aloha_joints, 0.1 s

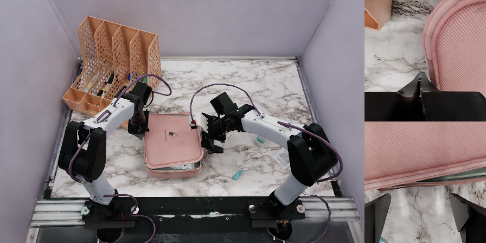R joints 35 95 61 -34 -26 -49, 255 -65 71, 3 55 -83, 100 -4 1, 88. L joints -19 97 66 -49 -2 -17, 282 206 69, 16 -2 -99, -3 -100 1, 0. Camera -172 50 968, 50 -1 -87, -1 -100 1
[-0.340, 1.692, 1.155, -0.864, -0.030, -0.305, 0.00, 0.604, 1.664, 1.066, -0.589, -0.446, -0.848, 0.99]

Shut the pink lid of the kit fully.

[-0.340, 1.692, 1.155, -0.864, -0.030, -0.305, 0.00, 0.605, 1.661, 1.061, -0.578, -0.460, -0.837, 1.00]
